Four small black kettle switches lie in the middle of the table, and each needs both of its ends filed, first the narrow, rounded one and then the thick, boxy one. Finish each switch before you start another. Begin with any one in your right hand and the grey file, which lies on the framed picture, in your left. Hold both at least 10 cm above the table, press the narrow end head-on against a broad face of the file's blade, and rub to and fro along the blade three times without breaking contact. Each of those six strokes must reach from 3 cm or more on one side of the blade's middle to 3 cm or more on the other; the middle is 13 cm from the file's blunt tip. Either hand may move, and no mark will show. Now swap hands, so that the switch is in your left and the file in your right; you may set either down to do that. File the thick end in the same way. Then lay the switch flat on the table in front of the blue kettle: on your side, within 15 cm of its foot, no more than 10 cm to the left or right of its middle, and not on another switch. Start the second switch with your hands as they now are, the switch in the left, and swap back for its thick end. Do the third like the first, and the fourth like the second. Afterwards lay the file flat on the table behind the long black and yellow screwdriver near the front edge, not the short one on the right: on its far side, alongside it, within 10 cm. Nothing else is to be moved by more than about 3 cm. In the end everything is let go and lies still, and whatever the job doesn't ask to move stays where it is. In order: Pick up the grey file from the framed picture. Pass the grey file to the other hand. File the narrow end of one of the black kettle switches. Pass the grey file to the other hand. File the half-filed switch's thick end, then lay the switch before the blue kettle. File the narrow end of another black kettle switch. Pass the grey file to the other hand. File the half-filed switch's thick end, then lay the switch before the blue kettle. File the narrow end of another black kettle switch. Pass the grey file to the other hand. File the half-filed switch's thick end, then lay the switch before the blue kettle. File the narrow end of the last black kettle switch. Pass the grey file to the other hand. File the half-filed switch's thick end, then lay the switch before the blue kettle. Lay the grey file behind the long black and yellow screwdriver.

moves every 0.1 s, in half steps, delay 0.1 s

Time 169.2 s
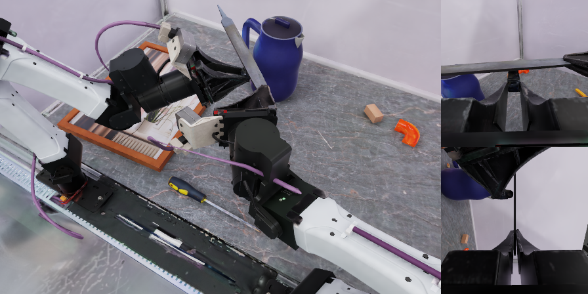C551 R512599369496497600500400497004 L508605384594472521523507403018

R497508502 L511500425483530498490
R498508501 L509498450475524496490
R497506502 L504498475470520496490
R498506501 L498496522475504496490
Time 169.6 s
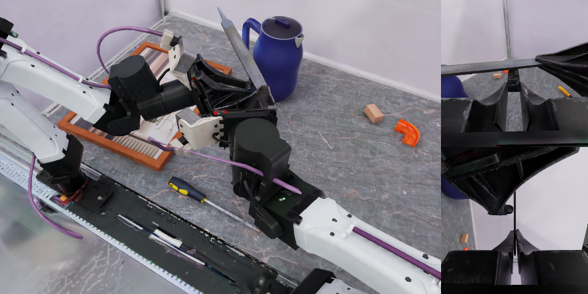C551 R512599369496498600499400498004 L509605376595472514515502401018

R498506501 L493496554482494496490
R498506501 L493496557489492497490
R498504501 L486496581491480496490
L481492597491474496490
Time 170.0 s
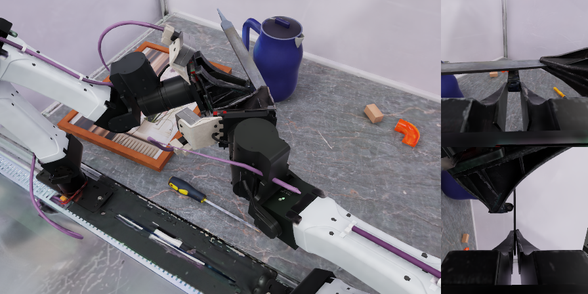C551 R512600369496498600499400498004 L509606379595473513513496401018

L480490591493474495490
L474490601493470495490
L470490603494468494490
L472490593494470494490
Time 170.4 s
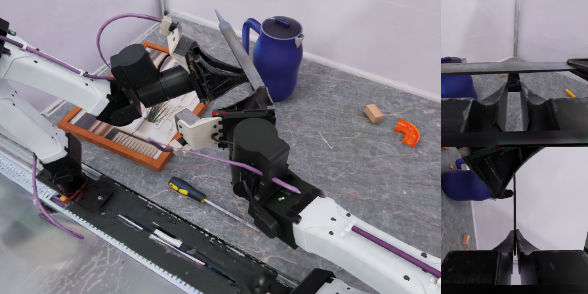C551 R512600369495499600499400499004 L507606389594474522521496402018

R503500498 L468490595503466496490
R503500498 L466490592509464500490
L474492572518468504490
R504500500 L481492549524474507490
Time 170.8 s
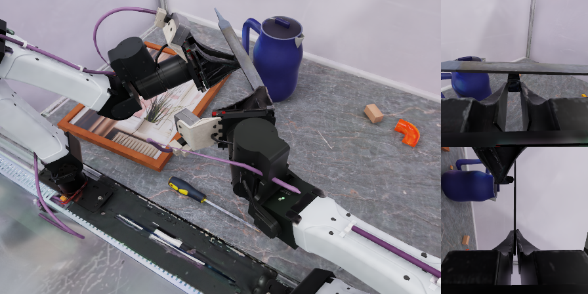C551 R511600369494499600499400499004 L504605399591473531532498405018

R504500500 L500494500521490504490
R504500500 L512494468514502504490
R503500498 L513494465507504501490
L518494442504514500490
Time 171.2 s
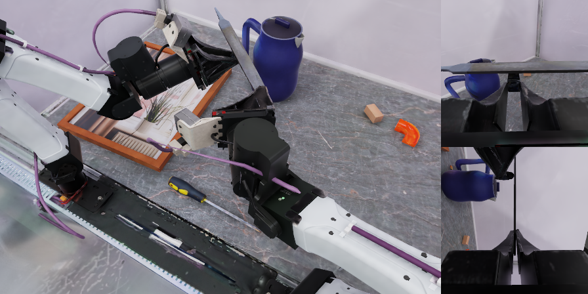C551 R512600369495499600499400499004 L504605400590473533536507407018

L520494429503520498490
L520496434502520499490
L519496423502524499490
R496502500 L520496416502526499490
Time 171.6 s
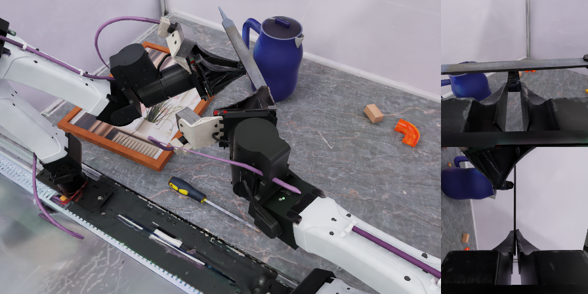C551 R513599369496498600500400498004 L506605391592472526530508405018

R496504500 L518496421502524499490
R497502502 L515496416495528498490
R497504502 L513496417489530497490
R497504502 L511494437479528496490
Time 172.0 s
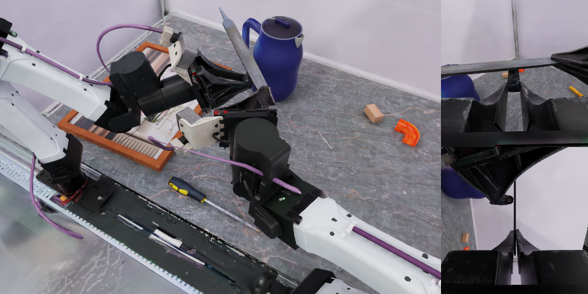C551 R513599369497498600499400498004 L509605380595473518521507402018

R496504500 L506494458469524494490
R497504502 L500494509474510494490
R497502502 L495494544478498494490
R497502502 L494494547486496496490
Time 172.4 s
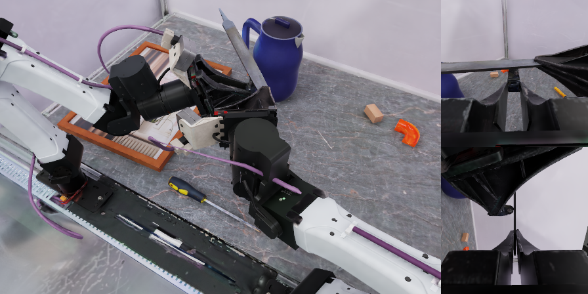C551 R513599369497498600499400498004 L509605376595473513513498401018

R494502501 L489494570488486495490
R496504500 L483494589491476496490
L482494588493474495490
L478494597493470495490
